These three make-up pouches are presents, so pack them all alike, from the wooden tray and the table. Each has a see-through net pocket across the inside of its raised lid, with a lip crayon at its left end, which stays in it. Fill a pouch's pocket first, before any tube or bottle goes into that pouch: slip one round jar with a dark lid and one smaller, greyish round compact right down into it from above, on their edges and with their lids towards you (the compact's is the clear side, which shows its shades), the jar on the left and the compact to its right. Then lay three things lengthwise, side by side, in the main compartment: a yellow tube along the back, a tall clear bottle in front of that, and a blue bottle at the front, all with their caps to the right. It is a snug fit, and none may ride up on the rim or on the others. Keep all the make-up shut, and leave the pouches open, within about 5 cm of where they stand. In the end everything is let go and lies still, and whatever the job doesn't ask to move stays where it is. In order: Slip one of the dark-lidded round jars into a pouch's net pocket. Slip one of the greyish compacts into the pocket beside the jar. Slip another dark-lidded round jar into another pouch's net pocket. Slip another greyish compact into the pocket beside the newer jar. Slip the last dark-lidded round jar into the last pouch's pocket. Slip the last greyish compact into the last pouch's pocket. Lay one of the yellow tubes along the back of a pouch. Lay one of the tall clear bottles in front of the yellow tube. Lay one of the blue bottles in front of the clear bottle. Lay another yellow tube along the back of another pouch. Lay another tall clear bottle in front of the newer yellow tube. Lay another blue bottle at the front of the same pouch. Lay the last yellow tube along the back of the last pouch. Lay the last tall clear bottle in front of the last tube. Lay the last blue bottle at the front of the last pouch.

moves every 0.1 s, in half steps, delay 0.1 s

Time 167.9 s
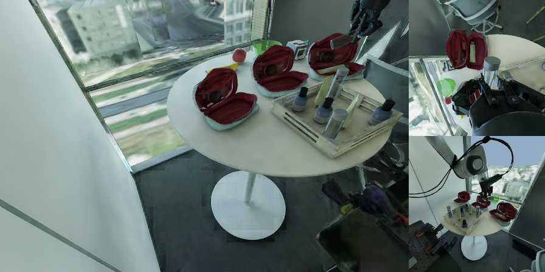C545 R633576444505594535507534406035e639467316

R551506600508490534490
R553512603508490537490
R540514593506490531490
R534536587507492528490
R525558578506490527490
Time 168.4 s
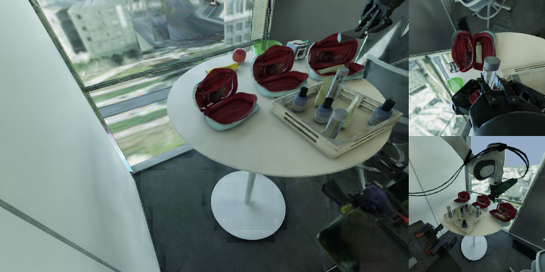C545 R644578454486591538501539408035e646472323

R510556566503490521490
R509566567504492519490
R508572569506492518490
R506570570507492517490
R509580571507494517490
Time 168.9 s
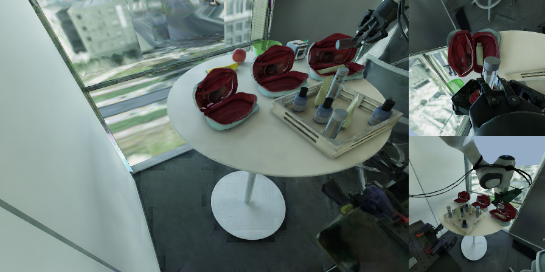C545 R647591459476590537500538408035e653479332

R512584569509494516490
R511580567509494516490
R508574562508496514490
R505562557509496511490
R502552552508496509490
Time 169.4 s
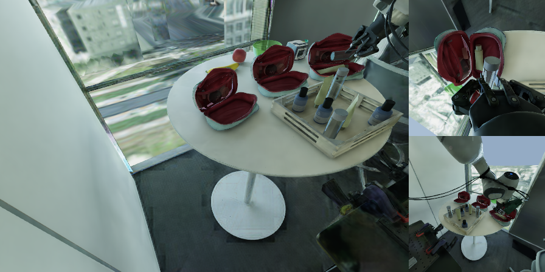C545 R649605463471588537498539408035e658488339

R499542547508496509490
R499530542507496508490
R502524536508496507490
R502520531507496505490
R503520526507496505490
